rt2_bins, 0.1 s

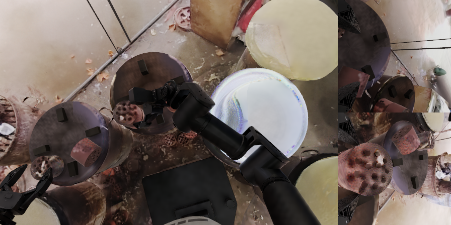R 479 92 120, 11 76 -64, 99 -14 0, 92. L 374 447 204, 75 -31 -59, -38 -93 0, 92. Camera 275 -87 857, 21 4 -98, -28 -95 -10

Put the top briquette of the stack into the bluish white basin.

0 127 128 131 128 128 128 114 128 128 128 128 128 128 0
